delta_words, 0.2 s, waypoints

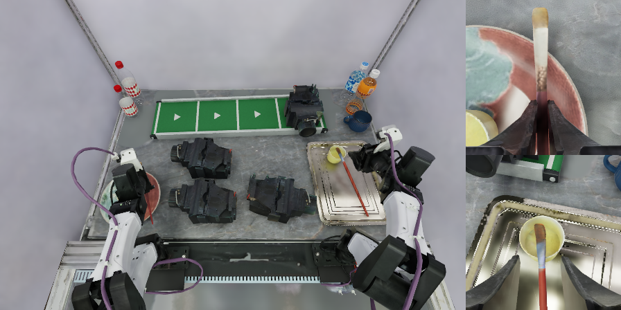R 398 702 410, -24 34 91, 97 1 25, 33. L -351 780 354, -29 58 76, 93 1 36, 7. Camera 853, -3 87 50, 100 3 0

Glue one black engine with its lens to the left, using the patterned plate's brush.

R left 1 tipaway 0 open 1 L right 1 down 9 near 2 tipaway 0 close 7
